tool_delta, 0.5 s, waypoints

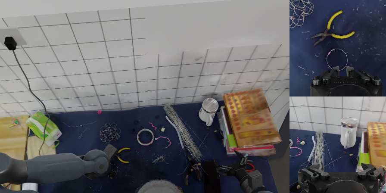R 334 1160 326, -27 56 78, 94 0 33, 103. L -192 1248 262, 4 100 7, 83 1 -55, 19. Camera 1287, -2 88 48, 100 2 0

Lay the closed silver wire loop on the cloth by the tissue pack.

L515515524499491505499
